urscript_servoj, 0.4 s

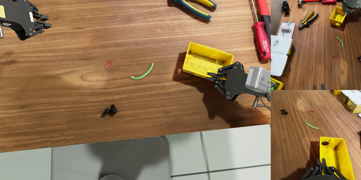R joints -35 59 18 -107 27 -4 60, 321 -236 40, 31 78 -54, 95 -29 13, 2. L joints -47 59 43 -107 -23 46 -68, 419 143 133, 14 -58 -80, -98 -22 -1, 11. Camera 151 0 845, 17 -7 -98, -1 -100 7
servoj([-0.6122, 1.0368, 0.3065, -1.8685, 0.4756, -0.0648, 1.0465]) # right
rq_move(248) # right
servoj([-0.8239, 1.0316, 0.7492, -1.8634, -0.3960, 0.8057, -1.1911]) # left
rq_move(216) # left

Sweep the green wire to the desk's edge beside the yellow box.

servoj([-0.6551, 1.0472, 0.4128, -1.9237, 0.5170, 0.0001, 1.0824]) # right
rq_move(255) # right
rq_move(218) # left
